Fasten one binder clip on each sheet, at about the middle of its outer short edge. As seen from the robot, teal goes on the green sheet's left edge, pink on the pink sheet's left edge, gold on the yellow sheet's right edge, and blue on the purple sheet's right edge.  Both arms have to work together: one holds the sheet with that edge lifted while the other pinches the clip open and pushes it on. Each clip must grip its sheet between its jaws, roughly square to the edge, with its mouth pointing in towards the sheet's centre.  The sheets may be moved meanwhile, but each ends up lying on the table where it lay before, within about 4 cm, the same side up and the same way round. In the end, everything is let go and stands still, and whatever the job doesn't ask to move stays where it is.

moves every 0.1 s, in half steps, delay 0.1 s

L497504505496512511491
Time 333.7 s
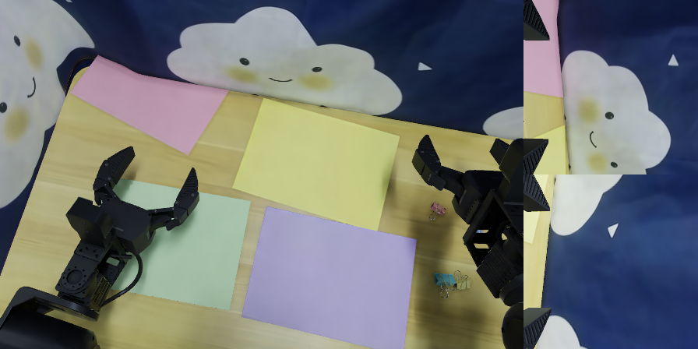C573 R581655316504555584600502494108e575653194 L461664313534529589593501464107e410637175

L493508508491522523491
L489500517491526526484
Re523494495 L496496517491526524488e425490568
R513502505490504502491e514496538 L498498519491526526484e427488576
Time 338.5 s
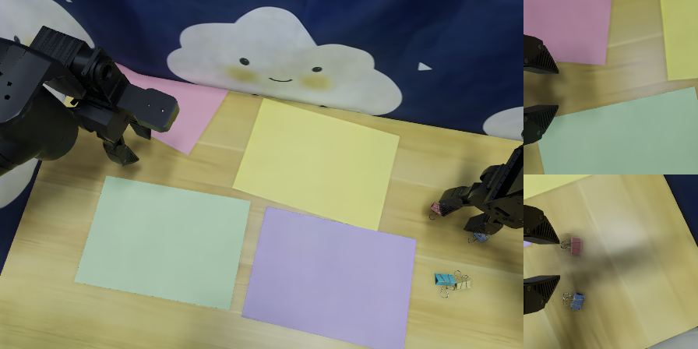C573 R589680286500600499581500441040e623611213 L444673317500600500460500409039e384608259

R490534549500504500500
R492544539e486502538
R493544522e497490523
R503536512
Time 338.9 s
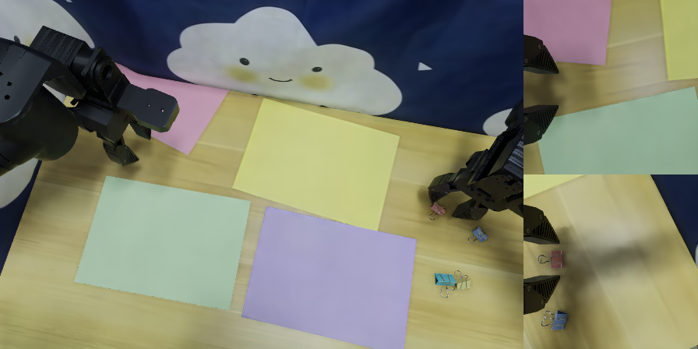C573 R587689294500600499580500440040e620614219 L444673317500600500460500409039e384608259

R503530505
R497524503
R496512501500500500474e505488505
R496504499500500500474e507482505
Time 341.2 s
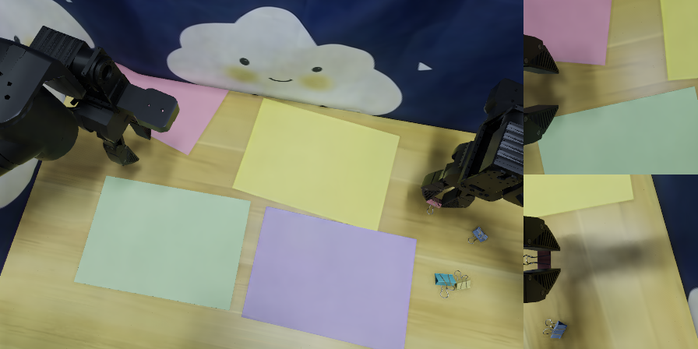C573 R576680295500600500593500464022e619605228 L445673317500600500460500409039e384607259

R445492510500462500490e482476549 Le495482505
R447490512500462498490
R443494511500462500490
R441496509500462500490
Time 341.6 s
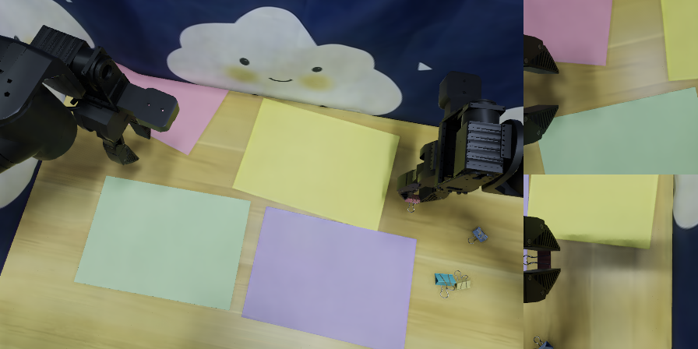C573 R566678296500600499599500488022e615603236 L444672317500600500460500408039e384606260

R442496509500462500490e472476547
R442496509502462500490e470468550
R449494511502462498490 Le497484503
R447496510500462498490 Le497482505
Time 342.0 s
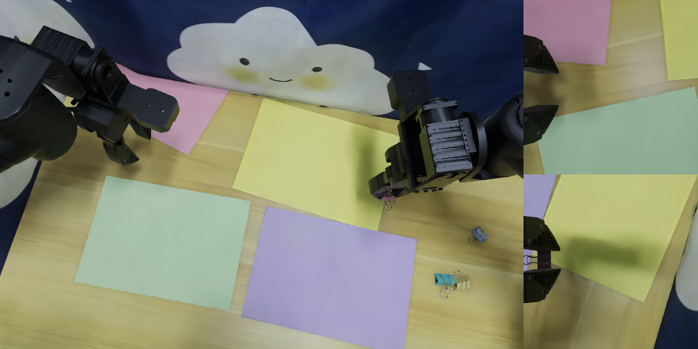C573 R555678297500600499599500516022e609601245 L445673317500600500460500409039e384605260

R443500511502462500490
R443500511502462500490
R442502509500462500490e451480546
R441502509500462500490e446478545
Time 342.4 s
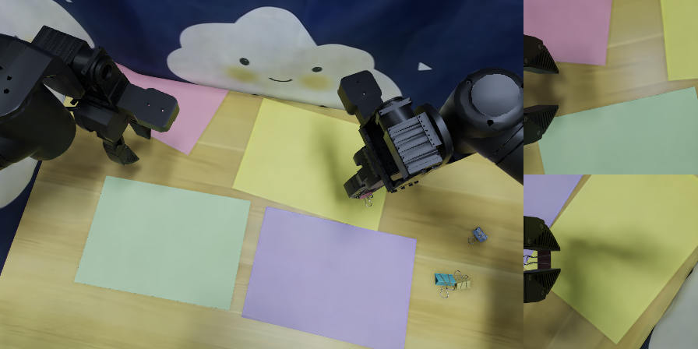C573 R542678298499600499590501543022e599599253 L444673317500600500460500409039e384604260

R447500512502462498490
R442506509500462500490
R441506509500462500490
R440508507500464500490 Le498486502
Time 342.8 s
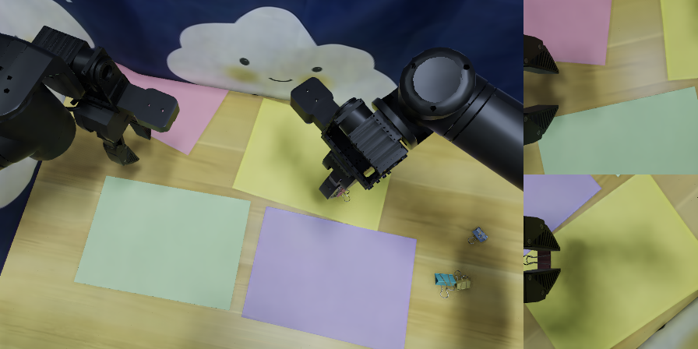C573 R531679300501600500573500569022e586598261 L445673317500600500460500409039e383603260

R438512506500464500490e438498526 Le497486503
R439518503498462502490e446486522
R446516508502460500490
R450522507502462500490
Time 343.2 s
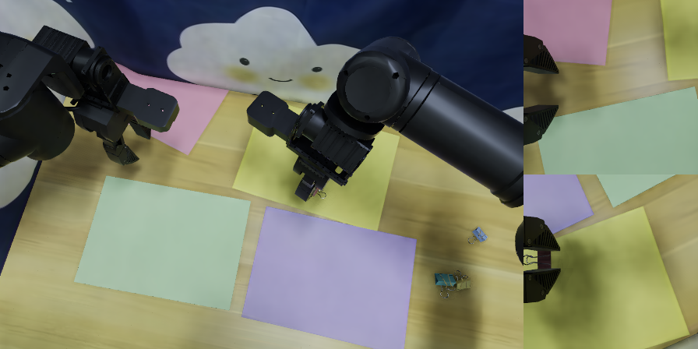C573 R521682302500600500555501584022e577597265 L444672317500600500460500409039e383602261

R449530503502464500490
R463534500502478498490e468482511
R473538500500492498490e472484510
R493532504
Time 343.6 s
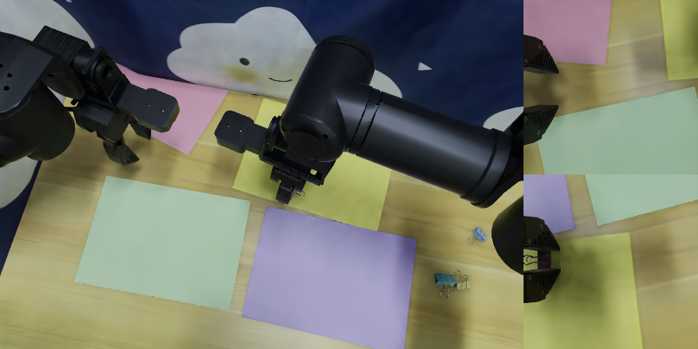C573 R512689302499600499541501591022e571596267 L444673317500600500460500409039e383602261

R501526504
R500514500502500500518 L524494497
R500506498500500500518e495474505 L547488492e518498525
R497502497498500500514e495464507 L561474489e523496532
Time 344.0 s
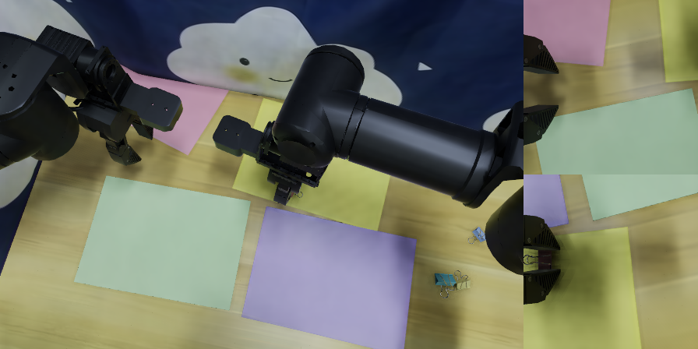C573 R512692301499600499541501591035e569594267 L450671316500600499460499408039e386602264

R508498508501500496506 L555464490
R509472502 L563448490
R512444497 L573436486
R531426501498510509500e552440495 L577432487
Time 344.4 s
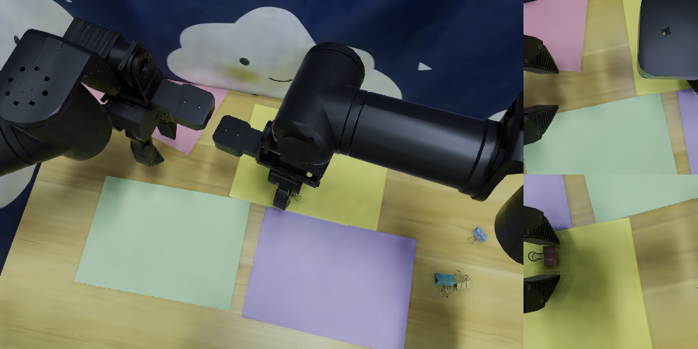C573 R513687301501600499541501591038e572589267 L461662313500600499460499408039e392601270

R551424501495520515500e581434486 L573434488e546466549
R571440507497524513500 L565446490e542458544
R566456500494522511500 L556454494
R560464495493520514500 L557468489
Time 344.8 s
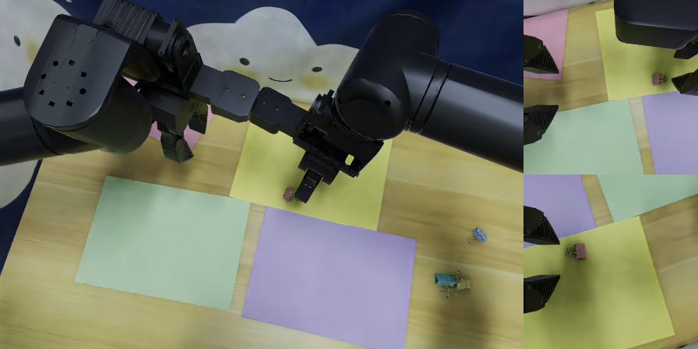C573 R525676300490599495553509584038e586580264 L475651311500600499460499408039e402596279

R560466495493520514500e570468464 L561474491
R562470494493522514500e565466461 L563490490e552468533
R565472496492522512500 L561502491e554472529
R566472494493522514500 L556518492
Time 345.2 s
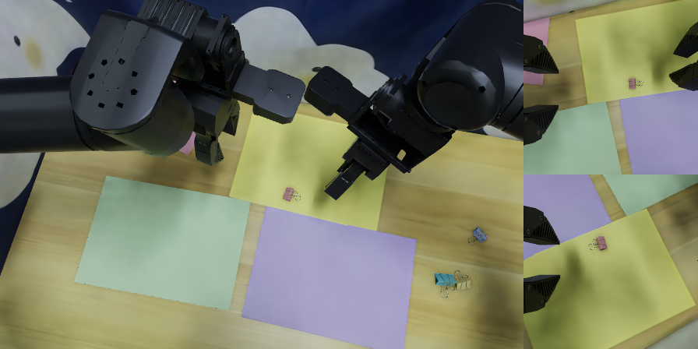C573 R537669299479597492563520575038e600577256 L488648308500600500460500408039e412593286

R564472492493520514500 L555532490
R562470494493520514500 L549546489
R561468497493522514500 L543552489e541504511
R557466498493522514500 L537558490e537504510
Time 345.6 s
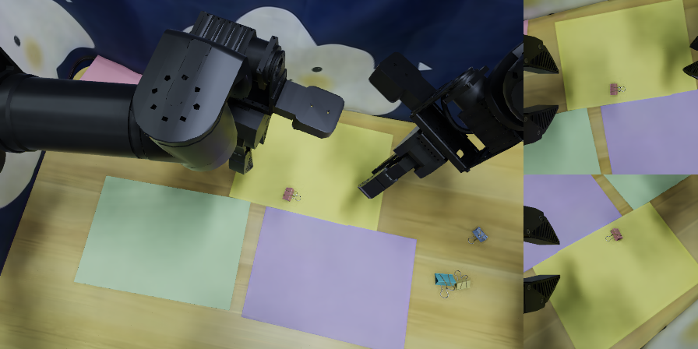C573 R550664296469594489570531564038e611575247 L499656306500600499460500408039e421594289

R555464500495520513500e534476460 L534552495
R531478503498512509500e517474476 L519534494
R513492505 L515534493
L518536498
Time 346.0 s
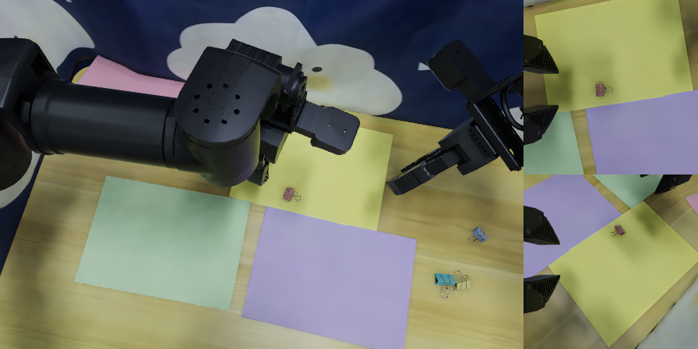C573 R557660296462592490574536557038e616573241 L504665305500600500460500409039e427597290

R496498501 L517538494
R496498501 L511524495e513504501
R496498501e496482501 L507520496e509502502
Re496480501 L506518501
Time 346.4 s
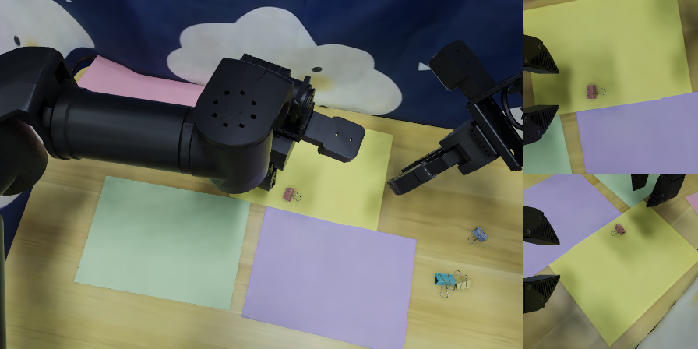C573 R557660296462592490574537557038e616572241 L506669305500600500460500409039e430599290

L506520499
L507518496
L508516498
L506516499
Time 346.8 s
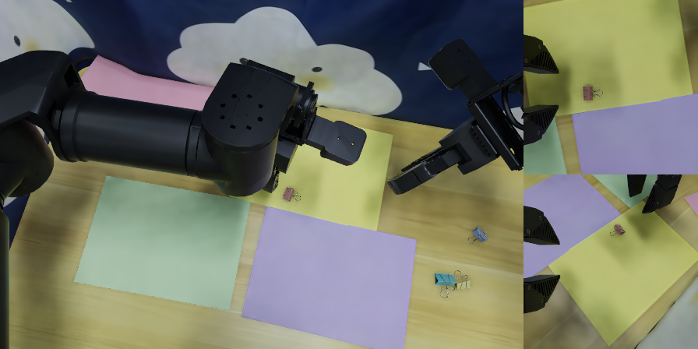C573 R557659296462592490574537557038e615570241 L507673305500600500460500408039e431600290

L505518497
L503512497
Re496486501 L502506500
Re496486501
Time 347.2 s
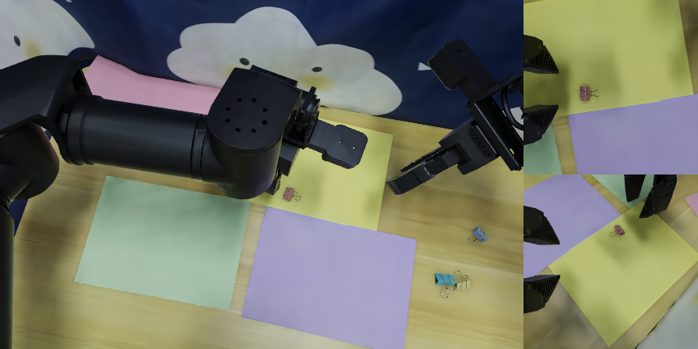C573 R557659296462592490573537557038e615569241 L508675304500600500460500408039e432602290

hold
hold
hold
hold
hold
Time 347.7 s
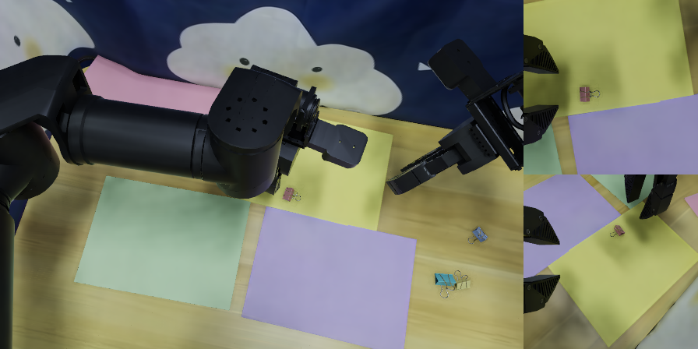C573 R557660296462592490574537557038e615568241 L508675304500600500460500408039e432602290

hold
hold
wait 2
L508522488
L516542478
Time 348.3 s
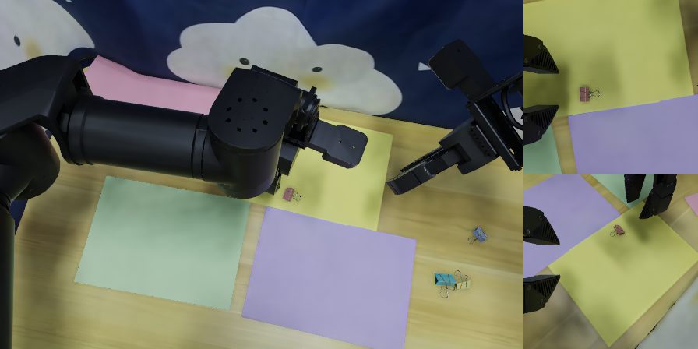C573 R557659296462592490574537557038e615568241 L509676304500600501460501408039e433604289

L513558477498498500500
L507564486
L500558492
L499548494
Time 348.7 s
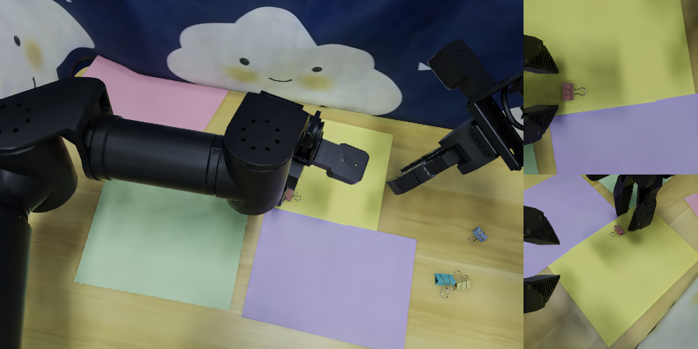C573 R557659296462592490574537557038e615568241 L511688301500600500460500408039e435610288

L500534498
Re496488501 L497526497
Re496488501 L498512498500498500474
L498504498500498500474
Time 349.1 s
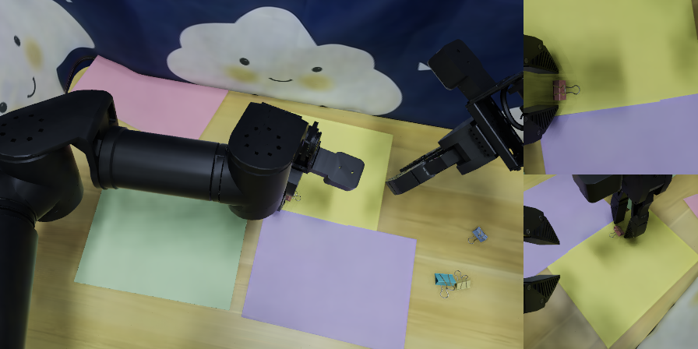C573 R557659296462592490574537557038e615567241 L511693301500600500461500408028e435613286

L500500500500500500480
L500500500500500500492
L500498502500500500492
L500498502500500500492
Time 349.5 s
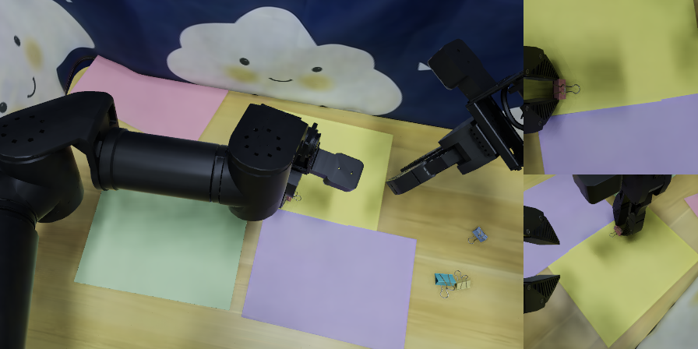C573 R557660296462592490574537557038e615567242 L511693301500600500461500408022e434613286

R477508505495512507500 L489486517499496496490
R452516506489524517500 L480472531498490492490
R446526506488530519500 L472470547497486486490
R448528505488532519500 L472476549496484482490
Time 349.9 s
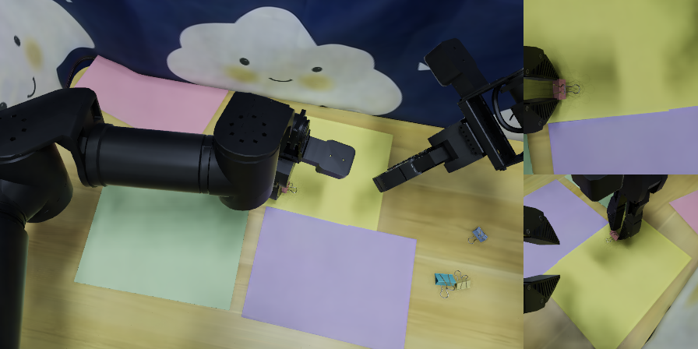C573 R548661298452587492577547544038e614570243 L508689306506600499466501406022e429613285

R448526505486532521500 L474478541494482483490
R450528507486532521500 L485476526494482481490
R450530505486532519500 L510478492496482480490
R449528503486530519500 L528484459496484482490
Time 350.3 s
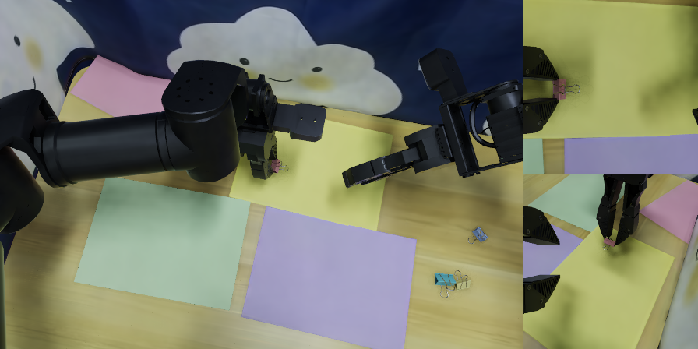C573 R536665300437578497576562522038e615576243 L505685312519598498480502402022e421615282

R471520498492516512500 L526492459495494489490
R477520497492516510500e506532490 L520490471496494491490
R470518503492520512500 L519486475498490490490
R467520499491518514500 L522486469495492489490
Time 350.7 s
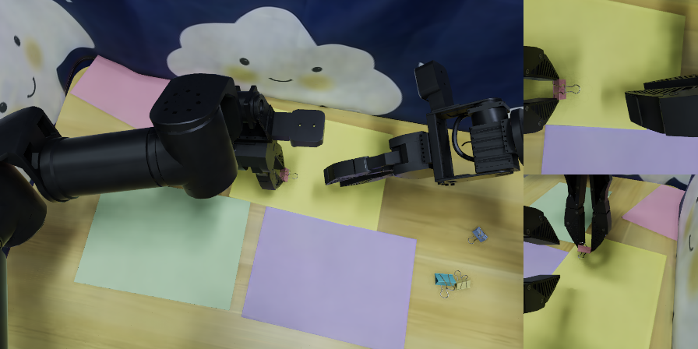C573 R529669300430572502572570507038e616582242 L509682305526596497486501401022e420620279

R481512498495510507500 L514492481496496493490
R486510501497508505500 L505496493
R484508501495510507500
R485512499495510507500
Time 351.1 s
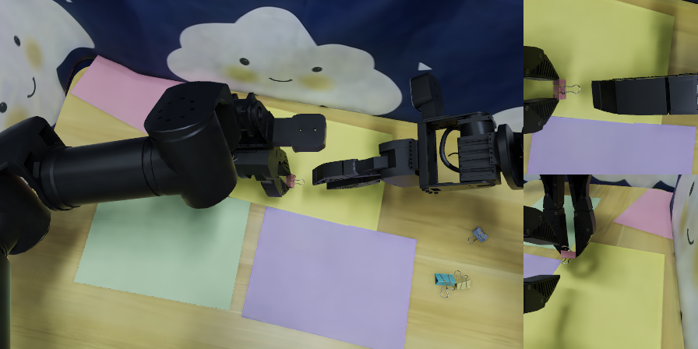C573 R524671301426567506567574499038e616586241 L511681303529596497488500401022e420622278

R487510499495508505500
R488508501497508505500
R488510501497508505500
R489510498495508505500
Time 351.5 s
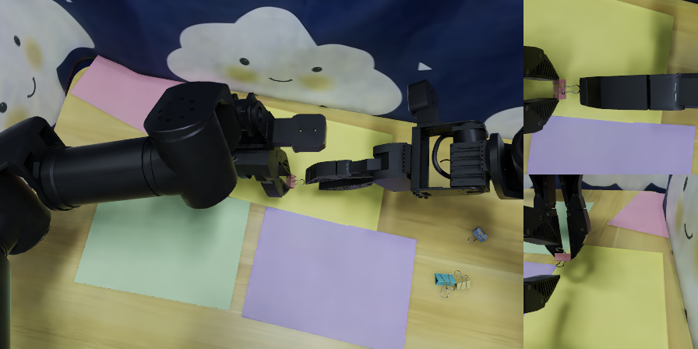C573 R522673301425565508565576495038e616587240 L511681303529596496488500401022e420622278

R494508499497506505500
R498504498
hold
hold
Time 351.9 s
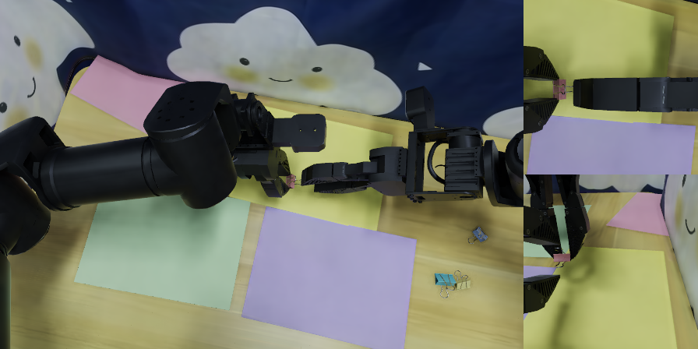C573 R521674301423564509563577492038e616589241 L511681303529596496488500401022e420622278

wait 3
R489504505 L500500500500500500508
R477508509
R471516508
R473520506
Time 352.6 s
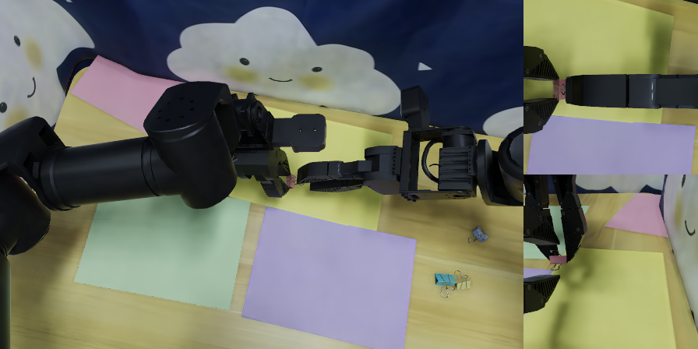C573 R518675302423563509563577492038e615590242 L511681303529596496488500401022e420622278

R482516502
R488510501
R497506503500500498487
R498504500500500498487
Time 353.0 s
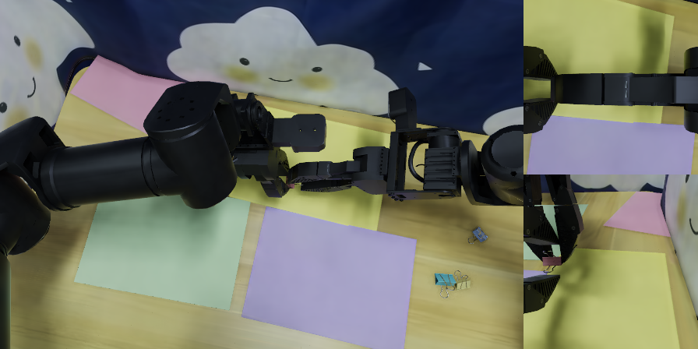C573 R515677302423564509563577492036e613591244 L511681303529596496488500401022e420622278

R500502500500500500485
R498500500500500500491
R498500500500500500488
R498498500500500500489
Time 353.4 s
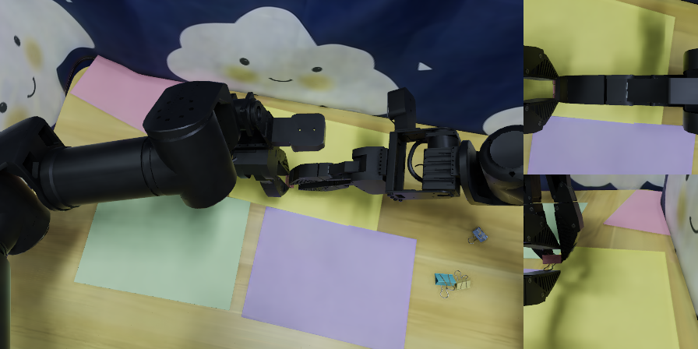C573 R515678302424564509564577492026e613591244 L510681303529596496488500401022e419622278

R498498500500498500490
R498500498500498500492 L503500497
R500502500500500500495 L504500499500500500517
L502498500500500500517
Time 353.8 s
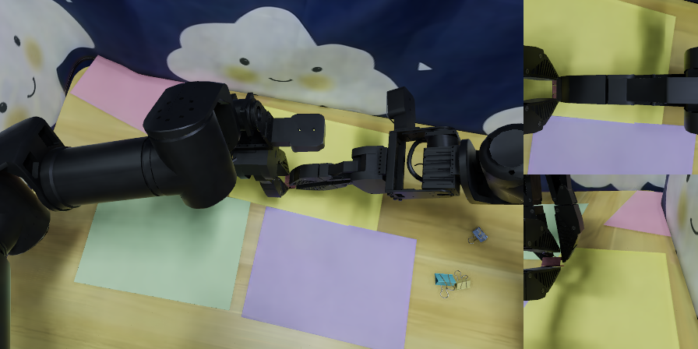C573 R515677303424564509563577492018e613591244 L511681302529596496488500401025e419622278

L500500500500500500513
L497502503500498500505
R516488497 L480492504
R532476495 L462482506
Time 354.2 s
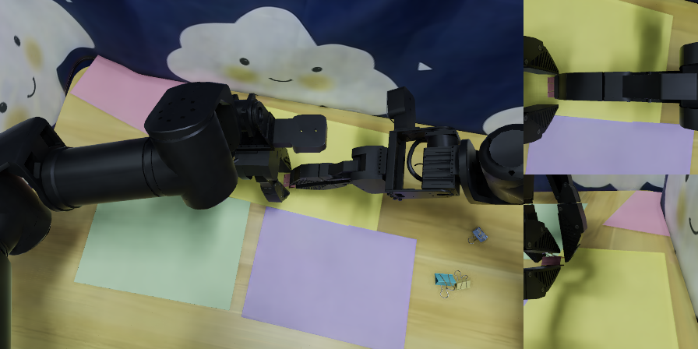C573 R515677302423564508563577492017e613590243 L510681302529595496488500401038e418622277

R529450510502504500500 L452480513502496502490
R513432522502508500500 L449480519502494500490
R502442520502506500500 L462486514502494500492
R481458527502508500500e500500500 L459492519502488500500
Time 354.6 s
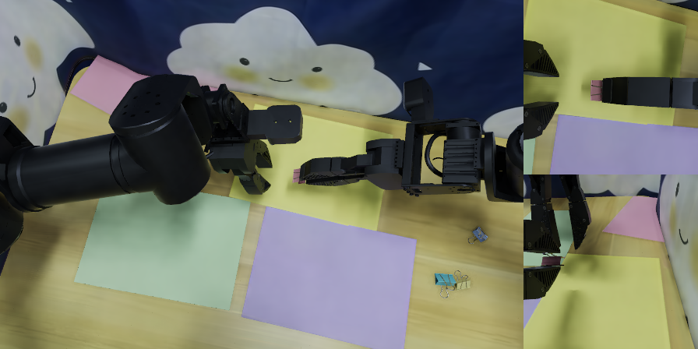C573 R519667304424564511563577490017e616587241 L500677305529596498492501400029e410619275

R460462531500512498500e492508510 L447494522502484500500
R441462531500512500500 L435494531502480502500
R437466528500510500500 L439494530502480502500
R439470528500510500500 L439496530502480500500
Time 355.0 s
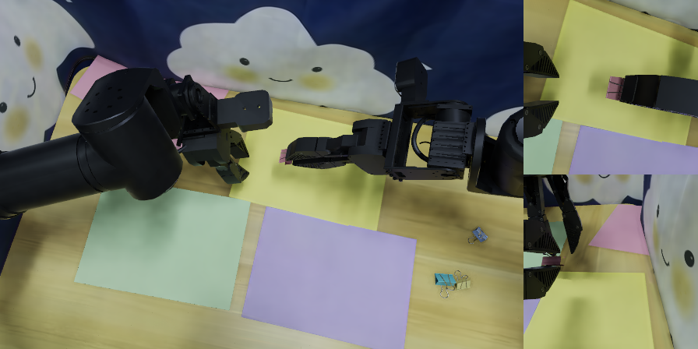C573 R510661310427566517564575484017e613587244 L489676311528596503504502400029e403618271

R439470530500510500500 L437496530502478500500
R437470530500510500500e473520524 L437498532502478500500
R437470530502510500500e469528525 L439498532504480499500
R434472527500512502500 L437498532504480501500
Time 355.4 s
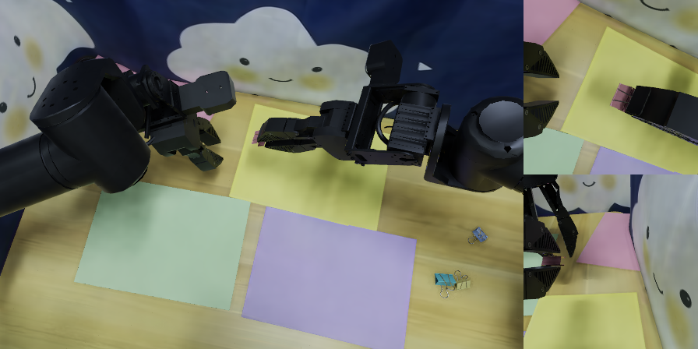C573 R498656317429566524563575479017e607589250 L476675317528596510519505402029e396618266

R436474524498512500500 L439498530502480502500e473488479
R436472526500510498500 L439500532502480500500
R437472528500510500500e453532527 L436500537502478502500
R437468532500512500500e450540525 L437502532502478502500
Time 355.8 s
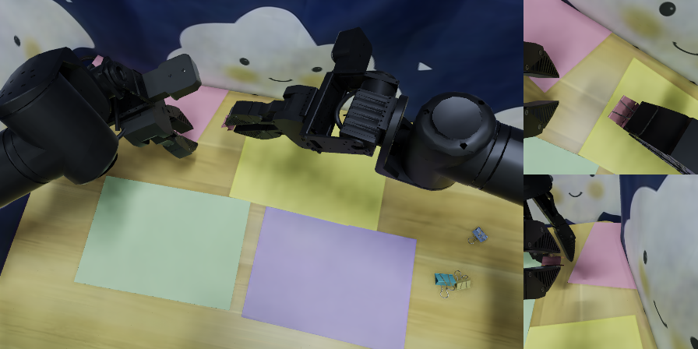C573 R485651323432567529562574474017e599592256 L464675324525595515532507406029e391617262

R439472532498512502500 L437500532502480500500
R441470529500510500500 L436500533502480500500
R448470532500512498500e444522523 L436502535502478502500
R467476519500506500500e465528510 L437504532502478502500
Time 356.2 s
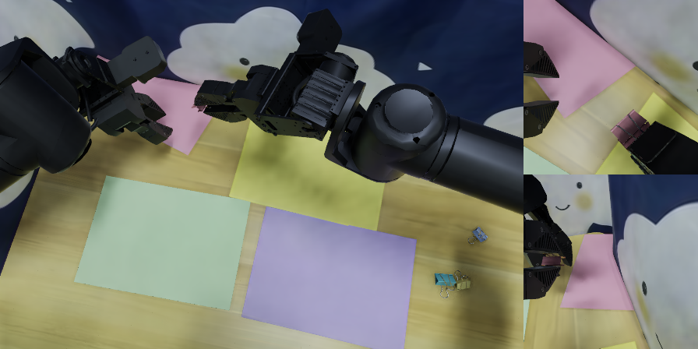C573 R474646329436568535561573468017e590596260 L451675331523595521545509411029e388616258

R487490505 L436502533502478500500
R505502505 L436502533502480500500
R505500505 L436502533502480502500
R505500505e499518494 L437504532502478502500
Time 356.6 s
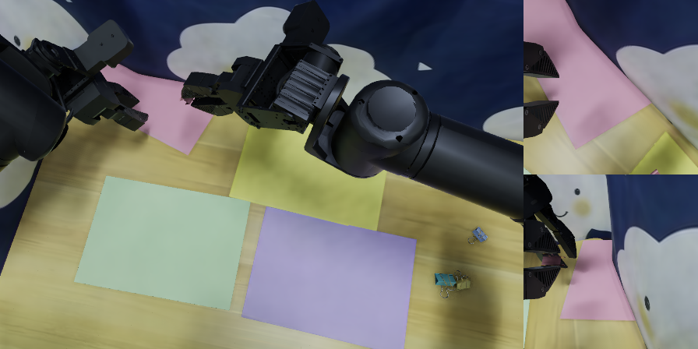C573 R472644329435568534559574468017e586600261 L439675337519595526557510419029e386616256

R505500505e497522495 L437504532502478500500
L437506532502480500500e492492493
L437506532502480500500e493492497
L434502535504478501500
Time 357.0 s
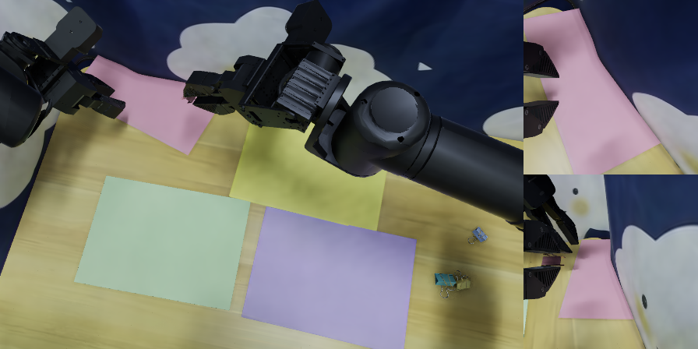C573 R473645330435568535559574467017e586601260 L427676344515594529569511428029e386616255

L436502537504478501500
L437508532502480500500
Re497518495 L438508534502480500500
Re497520495 L462502523502486502500
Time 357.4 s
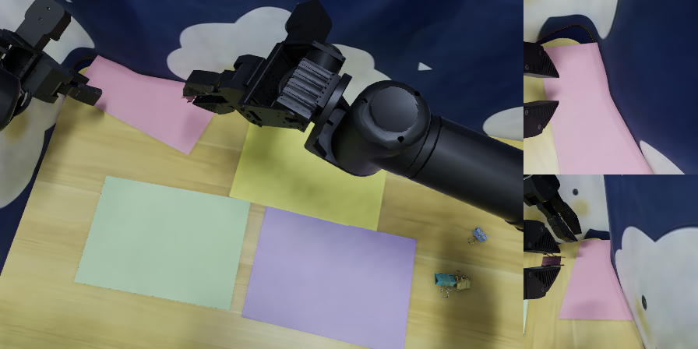C573 R473644330435568535559574468017e586602260 L413678351510594533579513440029e386617255

L469502519502488502500
L466504522502488500500
L462504521502488500500
L474502514502492500500
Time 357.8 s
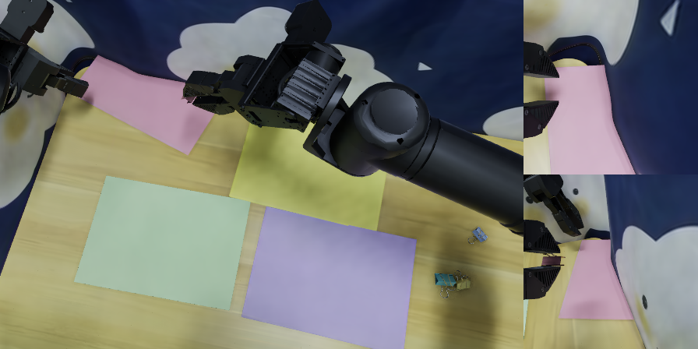C573 R473644330435568535559574467017e586604260 L407679355507593535583514446029e387617256

L482504512502494500500
L482506512502494502500e499494504
L484506510500494502500e499492504
L483506508500494500500
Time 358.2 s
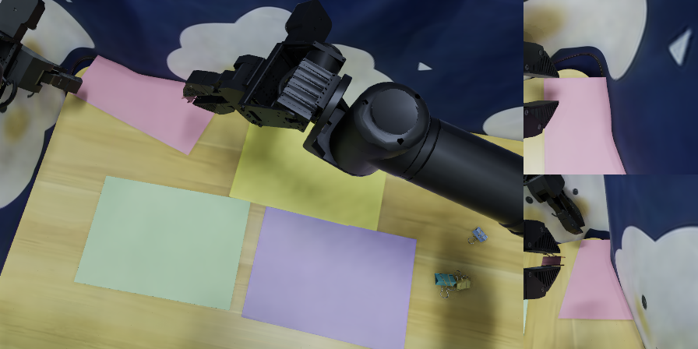C573 R473644330435568535559574467017e586604260 L404680357506593536585515449029e387617256

L485506507
L487506507500494500500
L487508507500494502500
Re497512497 L493504506
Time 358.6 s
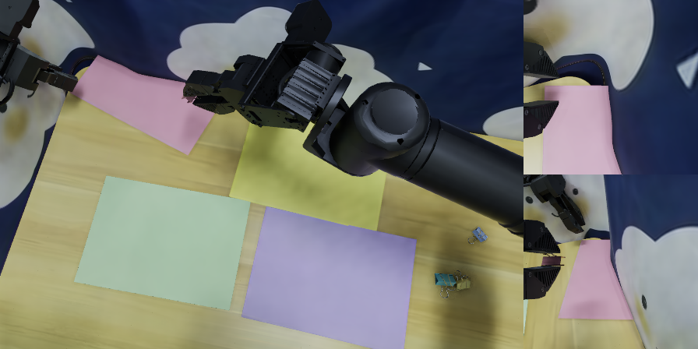C573 R473644330435568535559574467017e585604260 L402681358504593536586515452029e388617257

Re497512497 L495500503
L497498503
hold
hold
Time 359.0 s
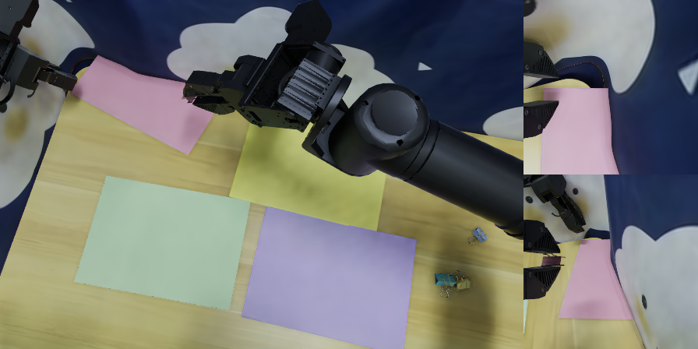C573 R473644330435568535559574467017e585605259 L401682359504593537587515452029e389618258

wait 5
L504522507
L506542517
L508548517
L503538516500502498500
L503528512
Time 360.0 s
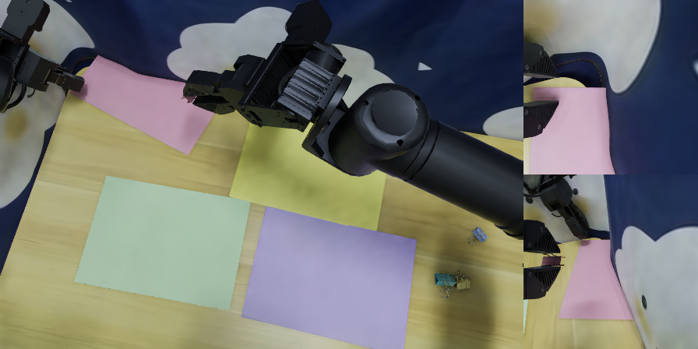C573 R473644330435568535559574467017e585605259 L402689362505593537586515452029e391620259

L501522506
L503512503500500500471
L500502502500498502471
L500500502500500500480
